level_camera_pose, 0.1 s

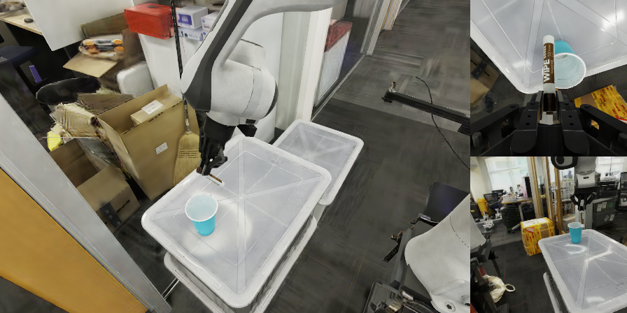R -107 488 464, -38 90 -20, 45 0 -89, 16. Camera 722, -4 70 72, 100 5 0
R473622366462590480545500411016

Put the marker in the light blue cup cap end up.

R470621361454586476545500411000
